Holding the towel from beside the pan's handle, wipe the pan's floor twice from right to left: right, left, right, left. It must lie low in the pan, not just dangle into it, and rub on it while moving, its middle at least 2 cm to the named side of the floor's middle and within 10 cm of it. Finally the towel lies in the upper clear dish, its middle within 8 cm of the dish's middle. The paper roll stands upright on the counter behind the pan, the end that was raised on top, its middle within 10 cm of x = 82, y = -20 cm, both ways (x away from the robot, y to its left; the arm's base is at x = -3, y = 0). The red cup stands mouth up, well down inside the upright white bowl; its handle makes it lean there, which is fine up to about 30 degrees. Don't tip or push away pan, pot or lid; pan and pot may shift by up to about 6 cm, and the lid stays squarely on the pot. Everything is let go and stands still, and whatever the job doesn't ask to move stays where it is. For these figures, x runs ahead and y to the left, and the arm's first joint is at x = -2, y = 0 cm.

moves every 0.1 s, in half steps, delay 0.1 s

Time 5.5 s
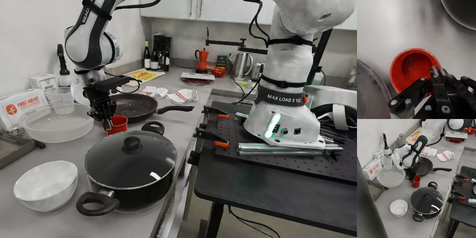C527 R438593401525596489461500408005e504445391

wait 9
R500480500
R499460496
R495424481500494500495
R493392467500486498495
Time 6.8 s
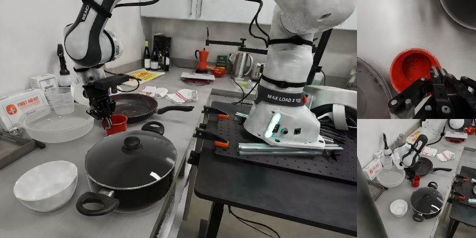C527 R437590401524596489460500408005e505443390

R482368431501466496495
R474356403503448496495
R461374371503432496495
R449398353505424497495
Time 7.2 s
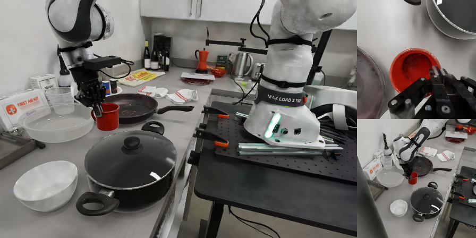C527 R433572390525596491473498404005e510435386

R439438343505422497495
R431470342505424497495
R430494360505432497495
R429510378505440497495
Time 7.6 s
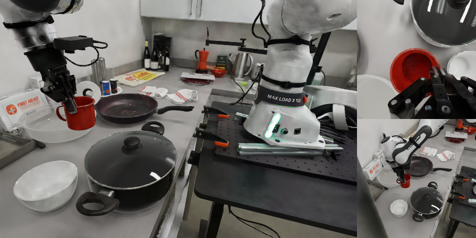C527 R427559364526597501509499400005e511433376

R438520418503454496495
R448522446503464496495
R459522480503476496495
R470518497505484497495
